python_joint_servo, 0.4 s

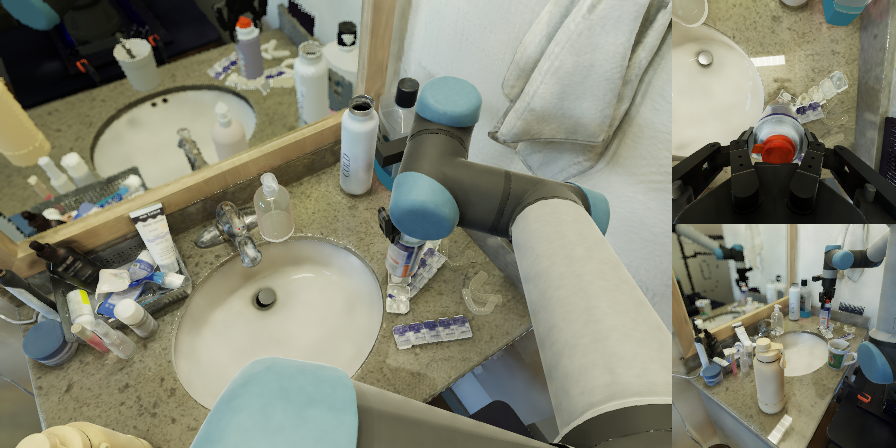R joints -229 -77 107 -120 -90 -41, 448 -315 170, 0 0 -100, -15 -99 0, 54. Camera 185 19 806, 45 -30 -84, -53 -85 2
arm.servo_j([-4.001, -1.349, 1.876, -2.094, -1.568, -0.711])
arm.gripper.move(0.054)

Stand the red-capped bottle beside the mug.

arm.servo_j([-4.071, -1.755, 2.309, -2.131, -1.569, -0.894])
arm.gripper.move(0.014)
